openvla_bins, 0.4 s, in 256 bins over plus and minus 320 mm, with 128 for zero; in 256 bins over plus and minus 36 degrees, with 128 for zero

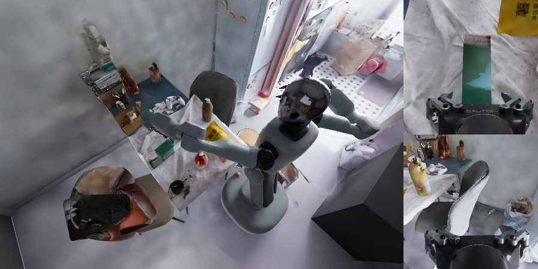R 583 -324 1380, -73 -1 69, 46 -75 48, 101. L -231 32 1249, 17 43 89, 72 56 -41, 100. Camera 1201, 0 -54 -84

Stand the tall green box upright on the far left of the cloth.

128 128 128 128 128 128 255 129 130 128 169 154 113 254
